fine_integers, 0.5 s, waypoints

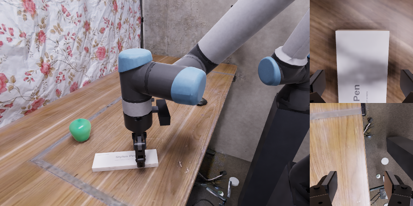R 302 -441 314, -1 0 -100, -99 12 1, 52. L 471 358 32, 0 0 -100, -53 85 0, 81. Camera 253 705 436, 38 -78 -49, -90 -44 0
30165,-44083,31372,20847,-23424,-28,5187,47056,35822,3162,8568,-30187,15,8064

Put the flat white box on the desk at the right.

30162,-44055,31373,20851,-23423,-22,5209,46740,35575,1693,8545,-30193,14,8057
